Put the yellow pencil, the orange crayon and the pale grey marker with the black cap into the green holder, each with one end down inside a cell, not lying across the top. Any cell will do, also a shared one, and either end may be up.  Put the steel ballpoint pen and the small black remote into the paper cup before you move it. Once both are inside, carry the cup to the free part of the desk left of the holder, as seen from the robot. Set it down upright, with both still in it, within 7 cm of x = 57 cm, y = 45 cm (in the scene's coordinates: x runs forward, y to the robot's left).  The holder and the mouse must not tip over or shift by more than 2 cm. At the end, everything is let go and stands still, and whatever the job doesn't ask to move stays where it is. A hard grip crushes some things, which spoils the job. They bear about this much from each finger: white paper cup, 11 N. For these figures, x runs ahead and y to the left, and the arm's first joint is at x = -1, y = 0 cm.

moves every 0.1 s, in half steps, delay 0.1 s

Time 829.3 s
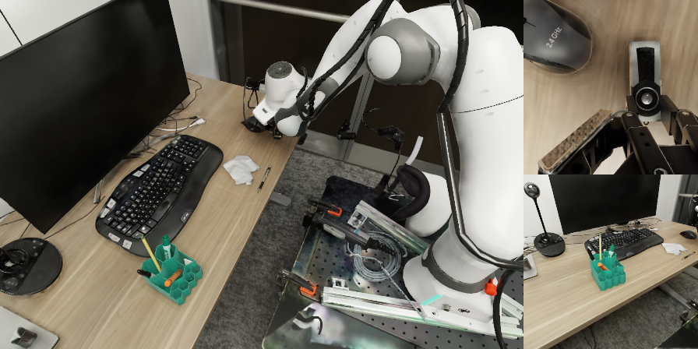C550 R516698468505597526598500482028e574565382

R500400510467538509490
R500406510466538510490
R499408512466538513490
R497408515467538516490
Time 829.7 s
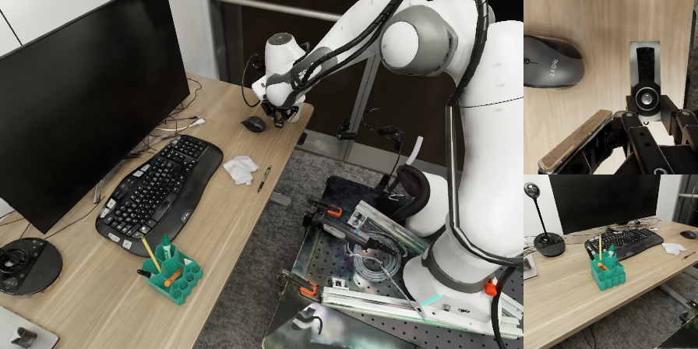C550 R518687470505599512593500463028e578562383

R496408517469538517490
R498408520469540520490
R496410524470542523490
R497414529471542524490
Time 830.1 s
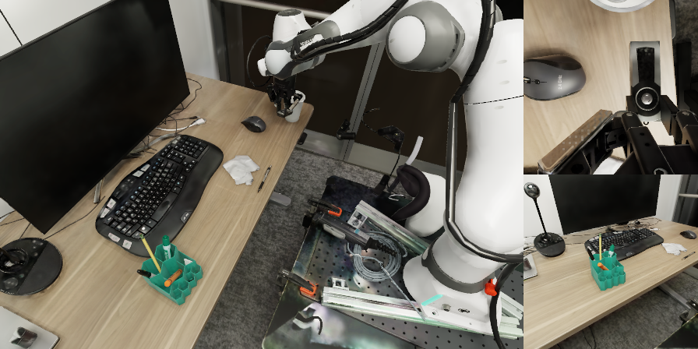C550 R520677473499600498583499444028e582562384

R495418535472542527490
R495428543473542528490
R495436550474542531490
R496446555476542532490
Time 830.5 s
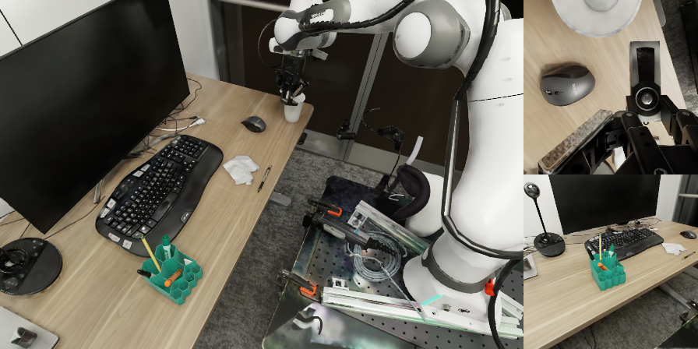C550 R524667479486598488565500424028e587564388

R497452561476540534490
R497460564478540536490
R498464567481540538490
R496470565485538536490
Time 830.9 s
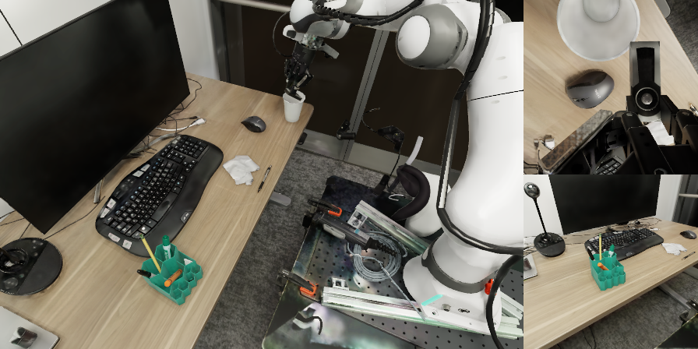C550 R527664489470594484546500411028e592569392

R493472559487532532490
R487474550491526530490
R479472537493516524490
R477472533497514522490
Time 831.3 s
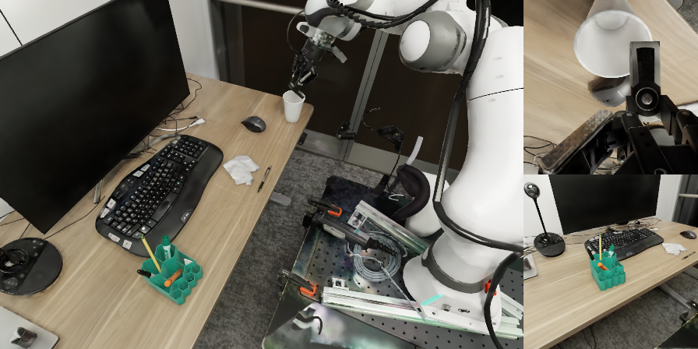C550 R530665495459590485532498405028e596573395

R478470531498512520490
R479470530500512522490
R484470530501512520490
R486472531501510520490
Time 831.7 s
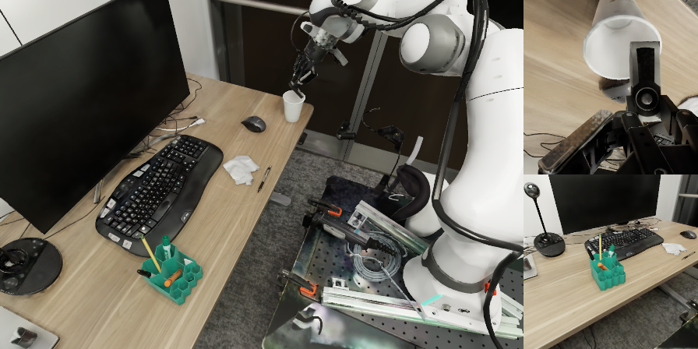C550 R530666498453587486524498403028e598575397

R487472530501510520490
R483470527501510520490
R482470522501506516490
R481468516503502514490
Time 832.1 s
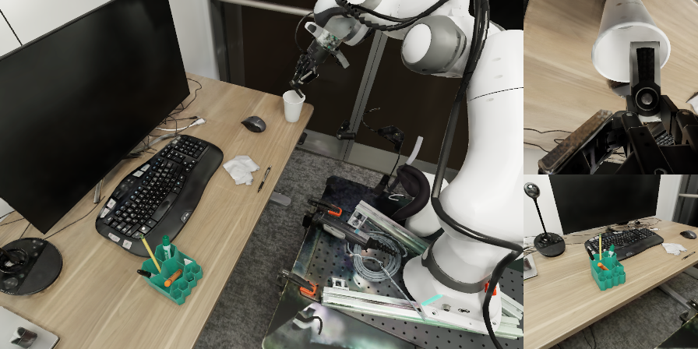C550 R531667501449585489518498402028e599576397

R478466514502500511490
R479464512502500511490
R479466512502498511490
R485472511503498509490
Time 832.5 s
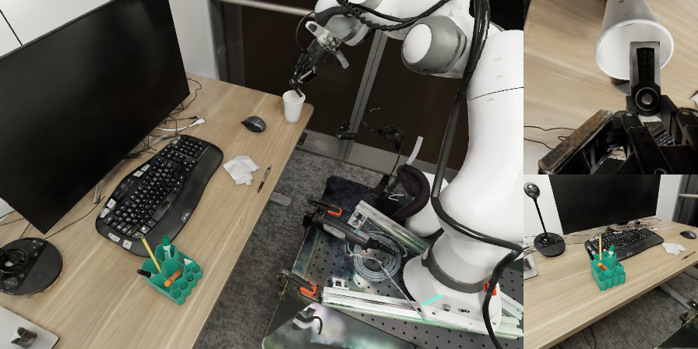C550 R530665502447584489517499402028e599576398

R491482506503496507490
R497492501
R501500496
R502502494
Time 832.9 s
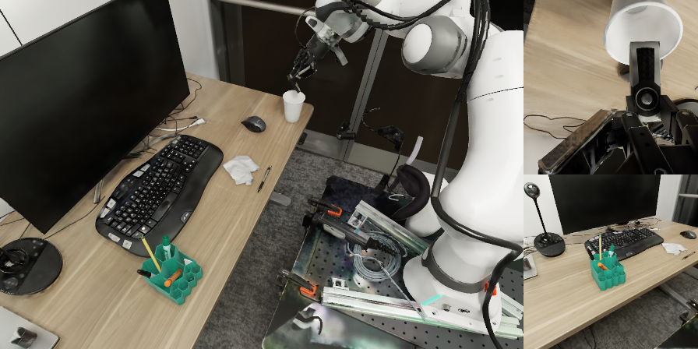C550 R529662503444582490517500402028e599577398

R501502496
hold
hold
hold
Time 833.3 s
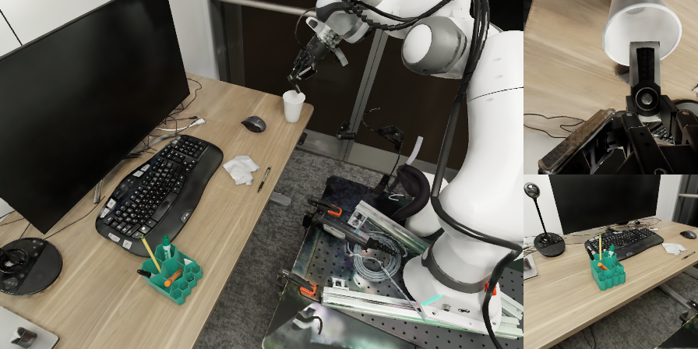C550 R529662502444582489519500402028e599577398

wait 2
R497518501
R493536503
R493556503
R497570505
R498576510
